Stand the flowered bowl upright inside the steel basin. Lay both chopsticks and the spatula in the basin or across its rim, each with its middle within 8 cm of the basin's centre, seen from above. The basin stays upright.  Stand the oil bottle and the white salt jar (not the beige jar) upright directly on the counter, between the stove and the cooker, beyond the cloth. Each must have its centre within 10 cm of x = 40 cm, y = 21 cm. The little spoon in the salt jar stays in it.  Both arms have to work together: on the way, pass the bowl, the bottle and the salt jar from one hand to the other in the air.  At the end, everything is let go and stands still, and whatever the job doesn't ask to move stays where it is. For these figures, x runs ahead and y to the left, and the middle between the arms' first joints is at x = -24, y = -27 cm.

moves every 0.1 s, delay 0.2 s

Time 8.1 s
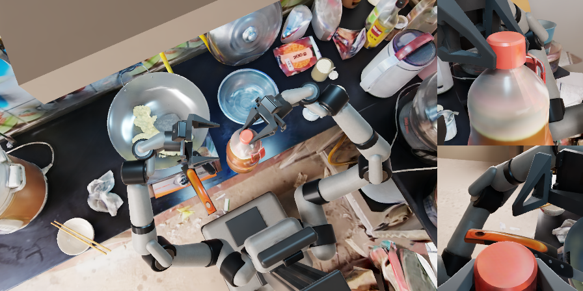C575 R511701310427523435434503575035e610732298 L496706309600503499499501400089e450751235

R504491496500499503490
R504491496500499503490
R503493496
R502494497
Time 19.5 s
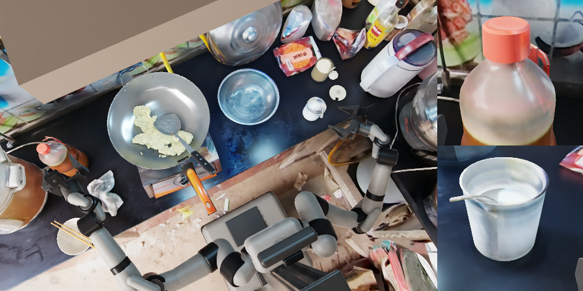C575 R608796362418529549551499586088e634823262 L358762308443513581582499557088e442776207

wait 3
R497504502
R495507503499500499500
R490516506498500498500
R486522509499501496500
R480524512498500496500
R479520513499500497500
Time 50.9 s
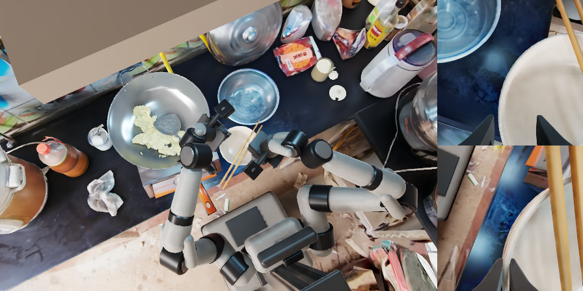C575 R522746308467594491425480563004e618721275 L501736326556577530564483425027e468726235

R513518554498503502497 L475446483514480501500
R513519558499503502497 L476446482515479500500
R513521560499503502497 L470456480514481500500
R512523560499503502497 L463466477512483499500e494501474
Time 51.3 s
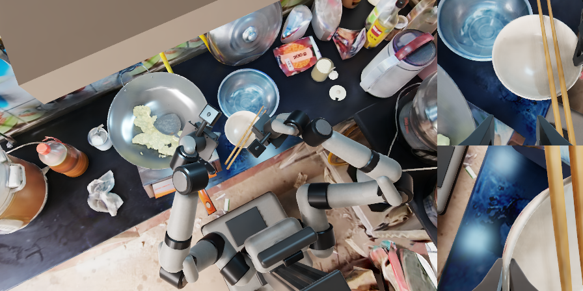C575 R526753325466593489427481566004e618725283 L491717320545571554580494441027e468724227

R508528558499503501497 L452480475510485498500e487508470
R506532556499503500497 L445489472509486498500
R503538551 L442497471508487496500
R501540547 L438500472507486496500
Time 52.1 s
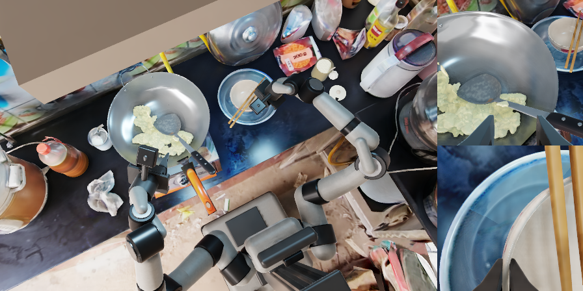C575 R530779365463592487431482570004e610734302 L456704300523551583596500473027e458734209

R499533503 L496498497
R500531500 L501496498
R501525501 L499499500
R501521501 L499500500
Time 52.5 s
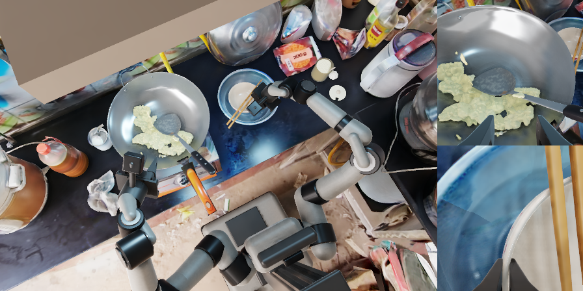C575 R530792368463592488431481570004e608738306 L451705298520550584597499477027e457735206

R501515502
R501513501 Le504495493
R501509501 Le504495492
R501508500 L499497498
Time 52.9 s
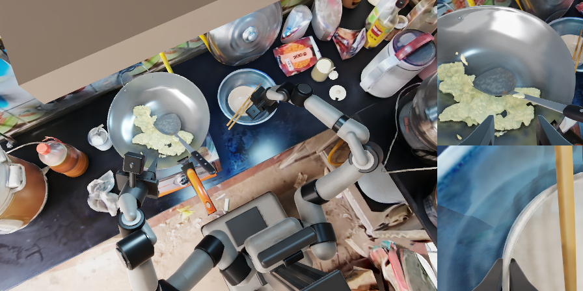C575 R529799368463592488431481570004e609740307 L451705298520550584597499477027e457735206

R502507500
R502507500
R503507500
R503507500
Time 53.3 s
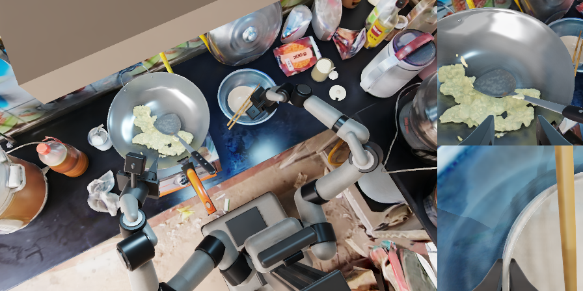C575 R529800368462592489431480570004e609740307 L451705298520549585597500477027e458734204

R503506500
R503506500
R502506500
R502506500
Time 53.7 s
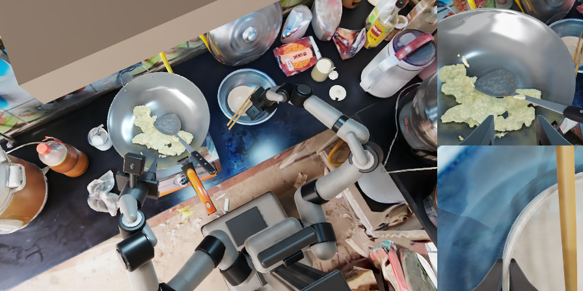C575 R529800368462592490431480569004e609740307 L451704298519549585597500478027e458734204

R502505499
R502504499
R502503499
R501503499
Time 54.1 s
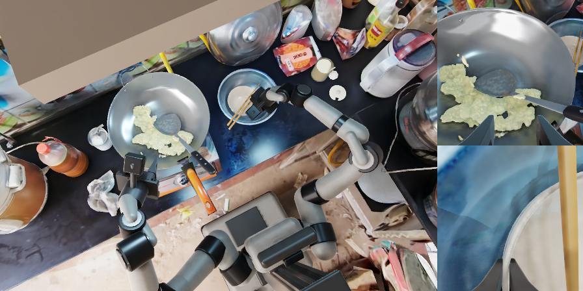C575 R529800369462592490431479569004e609741308 L451704298519549585597500478027e458734204

R501503499
R501502500
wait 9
R501501500500500500524
R501501500500500500524
R499499500500500500519
R496491501
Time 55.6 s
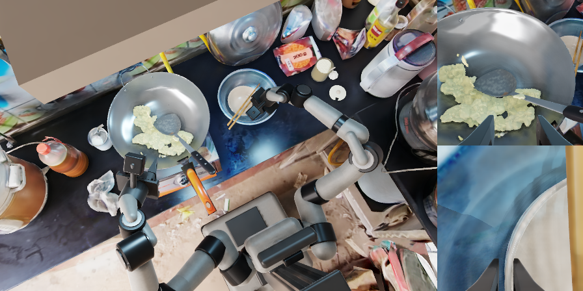C575 R530802368463592489431481570016e609741308 L451704298520549585597500478027e458734204

R497491501
R497493501
R498494501
R500494500
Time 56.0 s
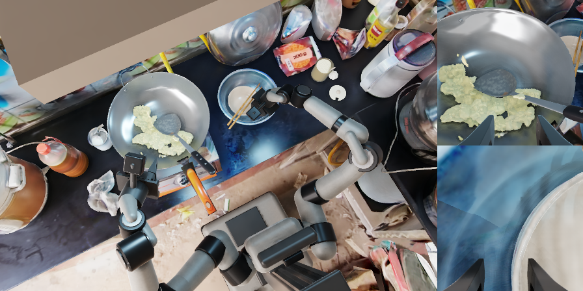C575 R530803368463592488431481570027e609741308 L451704298520549585597500478027e458734204

R502491501
R505483502
R508476504
R507467500501499504500
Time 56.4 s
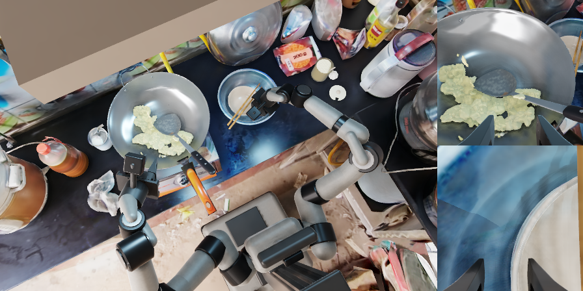C575 R531801368464593488430482569027e609740307 L451704298520549585597500478027e458734204

R507463496501499506500
R501459484500497511500
R495454475501495515500
R490452465502492519500e534522489
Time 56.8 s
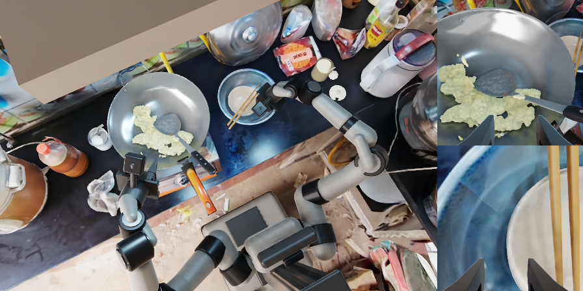C575 R533788367459591489431477568027e614740304 L451704298520549585597500478027e458734204

R489449462502492521500e533530491
R487449460502492522518
R486449459502492522518
R482451457503492522510
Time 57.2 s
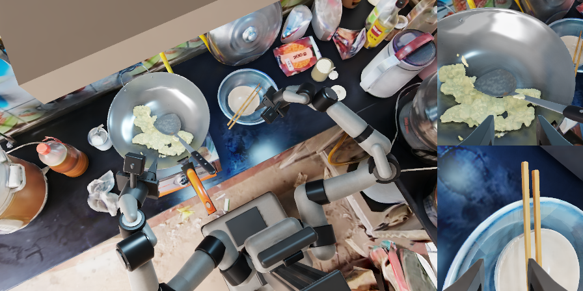C575 R530769354439578486432458561031e625747300 L451704298520549585597500478027e458734204

R479456457503492522500
R474463454502492521500
R470468452502492521500
R468471450503492520500
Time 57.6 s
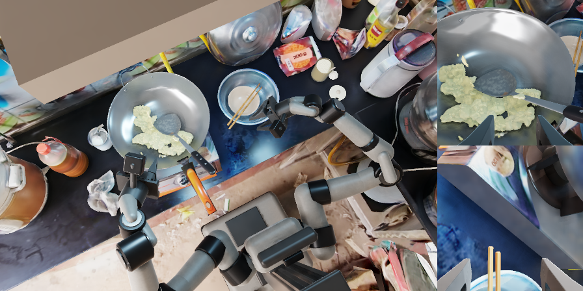C575 R522751336421558480441438552044e631756299 L451704298520549585597500478027e458734204

R468472450503492520500
R470473453502492519500
R471477455502493517500
R478484467502495512500e492485498
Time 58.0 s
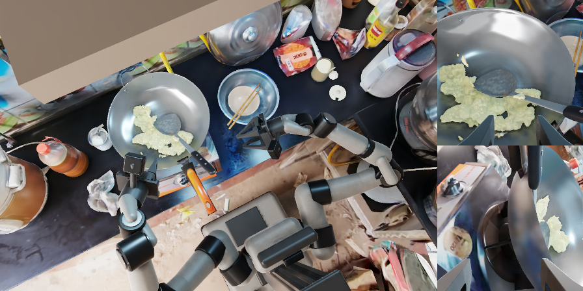C575 R509739317410534472457421544044e631756298 L451704298520549585597500478027e458734204

R485490476502496508500e492492501
R492498494498498505500
R497501504497501502500
R500498502
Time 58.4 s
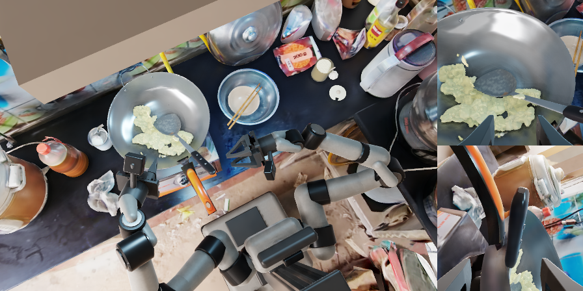C575 R501732302408521466467413537044e628749297 L451704298520549585597500478027e458734204

R500498501
R500498501
R500498502
hold
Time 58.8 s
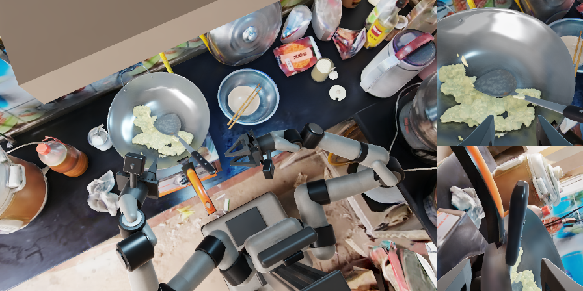C575 R501733303408520466467414538044e628749297 L451704298520549585597500478027e458734204

hold
R496500499
R491500498499499499500
R480502496
R472502495498499498500
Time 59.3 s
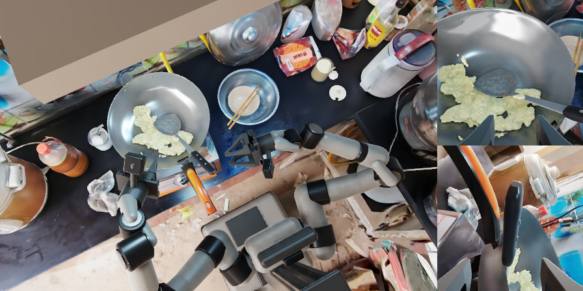C575 R500732303408519466468414540044e627747297 L451704298520549585597500478027e458734204

R468507492498499497500e473472501
R468507491e472478503
R474508494
R480508496
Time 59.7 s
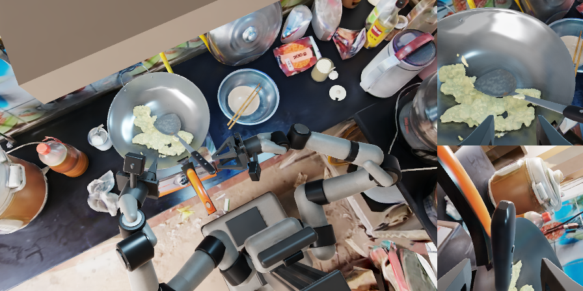C575 R490732300409519465466415541044e619737296 L451704298520549585597500478027e458734204

R488504494500499499480
R493501496500499500480
R497500499500499500466
R499500499500499500477
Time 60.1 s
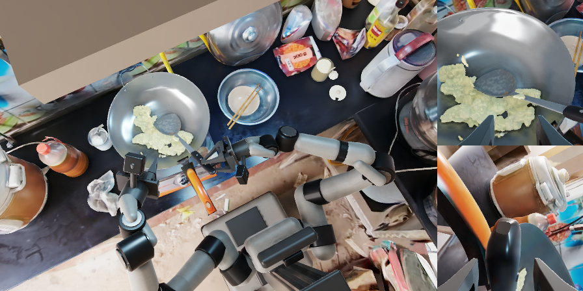C575 R483735298409520465465416542028e612732296 L451704298520549585597500478027e458734204

R499499499501499500484
R499499499501499500484
R500500499501500500484e500504503
Re501504503
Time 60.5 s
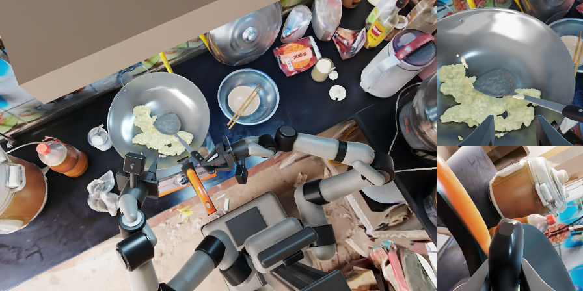C575 R482735298409520464465416542016e612732296 L451704298520549585597500478027e458734204

hold
hold
hold
R500496500
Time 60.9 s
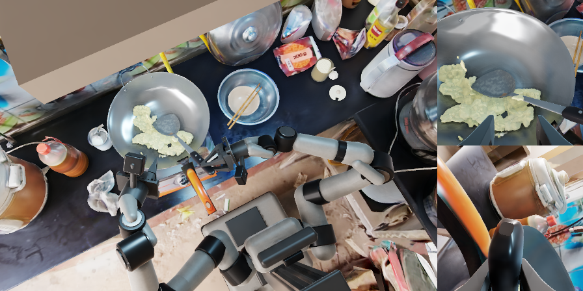C575 R482735298409520464465416542016e612732297 L451704298520549585597500478027e458734204

R500493500
R500487501501500502490
R501481501502500503490
R502480502507500506490
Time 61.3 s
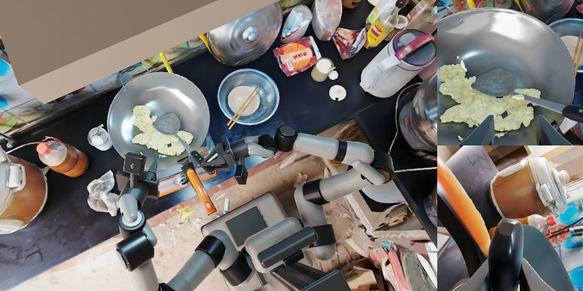C575 R482734298409521464465416541016e612732297 L451704298520549585597500478027e458734204

R503481501511499510490
R505484503515499513490e504510507
R506485505516500515490
R510490511514501514490
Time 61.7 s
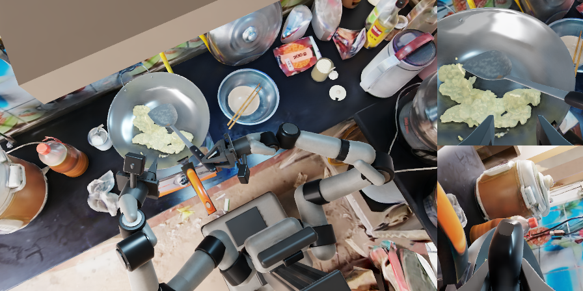C575 R483728299407517466473409530016e612733297 L451704298520549585597500478027e458734204

R514493512512501512490
R526497518509502510490
R535501524506503507490
R544507532503505505490
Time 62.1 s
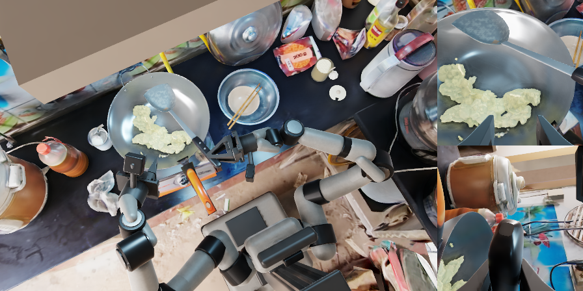C575 R487726304405508470488401511016e616739300 L451704298520549585597500478027e458734204

R548514537501506502490
R551516538500506502490
R550515536500506502490
R545522532500505502490
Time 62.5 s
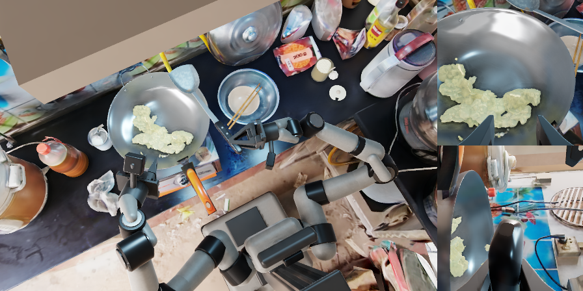C575 R505729317403504477494400506016e627756301 L451704298520549585597500478027e458734204

R541530529500504502490
R535542526499504502490
R531549523499504502490
R527555519499503501490
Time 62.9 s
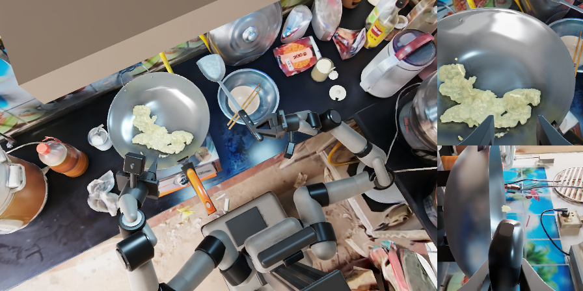C575 R521740330401504484495400505016e635777298 L451704298520549585597500478027e458734204

R526556518499502500490
R524555516499502500490
R524551518499503502490
R518546513499502502490
